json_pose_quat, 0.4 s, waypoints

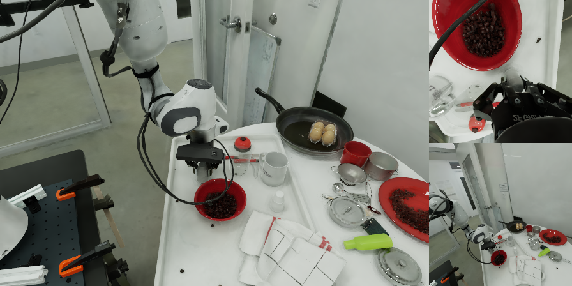R 527 117 45, -1 -1 -100, -82 57 0, 36. Camera 280 -451 710, 35 68 -65, 89 -46 0
{"arm": {"position": [0.527, 0.117, 0.045], "rotation": [0.006, 0.461, -0.887, 0.003], "gripper": 0.036}}

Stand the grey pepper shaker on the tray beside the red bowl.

{"arm": {"position": [0.532, 0.119, 0.035], "rotation": [-0.001, 0.457, -0.890, 0.001], "gripper": 0.000}}
